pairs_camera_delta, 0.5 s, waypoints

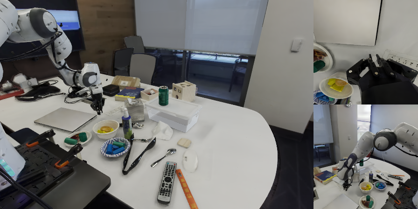R -398 54 1208, 2 90 44, 31 -42 85, 23. Camera 614, -2 -90 -43

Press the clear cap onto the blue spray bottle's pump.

position x=+43 y=-111 z=-106 rotation rx=-0.4 ry=+0.1 rz=-0.2 grip=-23
